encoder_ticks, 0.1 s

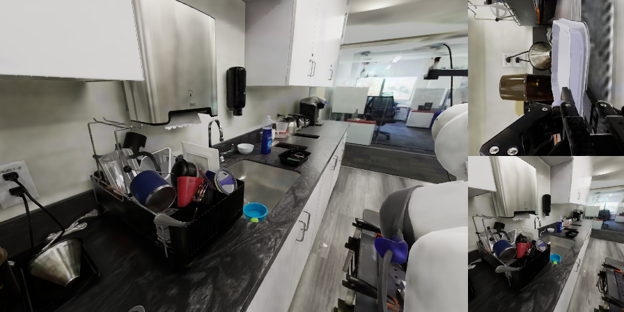R joints 62 86 34 -63 -118 69 49, 354 604 7, 97 -25 0, 0 0 -100, 16. Camera 247 570 441, 54 -77 -34, -82 -58 0
2758,3025,2434,1327,701,2830,2606,16

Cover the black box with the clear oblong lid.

2741,2952,2452,1194,742,2751,2650,0
